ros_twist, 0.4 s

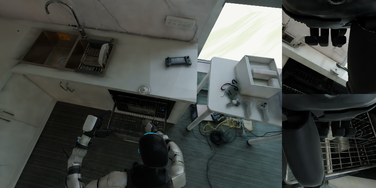R 317 -111 -279, 22 -52 -82, -37 -83 43, 97, tips -7 -53 198, -6 -169 207, 2 -81 117, 27 -85 123, 49 -87 125. L 310 204 138, 37 -85 -37, -82 -11 -56, 105, tips -30 -38 209, -28 -161 211, -24 -74 121, -47 -80 116, -69 -87 113. Camera 65 21 996, 43 0 -90, -4 -100 -1

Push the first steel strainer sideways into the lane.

right_twist: {linear: {x: 0.011, y: 0.038, z: 0.001}, angular: {x: 0.00, y: 0.00, z: 0.00}}
right_gripper: {position: 0.104}
right_thumb: {thumb_x: 0.000, thumb_y: 0.002, thumb_z: 0.000}
right_index: {index_x: 0.000, index_y: 0.000, index_z: 0.000}
right_middle: {middle_x: 0.000, middle_y: 0.000, middle_z: 0.000}
right_ring: {ring_x: 0.000, ring_y: 0.000, ring_z: 0.000}
right_little: {little_x: 0.000, little_y: 0.000, little_z: 0.000}
left_twist: {linear: {x: 0.000, y: 0.000, z: 0.000}, angular: {x: 0.00, y: 0.00, z: 0.00}}
left_gripper: {position: 0.105}
left_thumb: {thumb_x: 0.000, thumb_y: 0.000, thumb_z: 0.000}
left_index: {index_x: 0.000, index_y: 0.000, index_z: 0.000}
left_middle: {middle_x: 0.000, middle_y: 0.000, middle_z: 0.000}
left_ring: {ring_x: 0.000, ring_y: 0.000, ring_z: 0.000}
left_little: {little_x: 0.000, little_y: 0.000, little_z: 0.000}
